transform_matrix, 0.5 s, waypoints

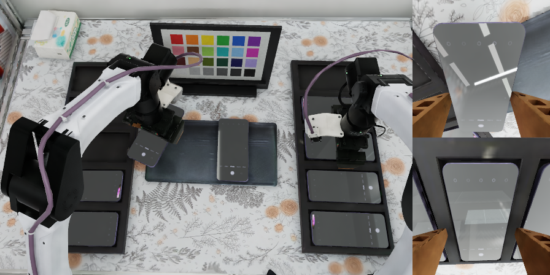R 368 -298 40, 3 0 -100, 100 -2 3, 88. L 384 141 60, 3 -1 -100, -41 -91 0, 75. Camera -6 -3 863, 42 3 -91, 2 -100 -2
right matrix: 0.018 0.999 0.031 0.368 1.000 -0.018 0.003 -0.298 0.004 0.031 -1.000 0.040; gripper: 0.088
left matrix: 0.912 -0.409 0.032 0.384 -0.409 -0.912 -0.011 0.141 0.034 -0.003 -0.999 0.060; gripper: 0.075

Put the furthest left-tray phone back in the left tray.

right matrix: 0.020 0.999 0.036 0.367 1.000 -0.020 0.009 -0.297 0.010 0.035 -0.999 0.040
left matrix: 0.592 -0.805 0.039 0.404 -0.805 -0.593 -0.024 0.208 0.042 -0.017 -0.999 0.086; gripper: 0.063
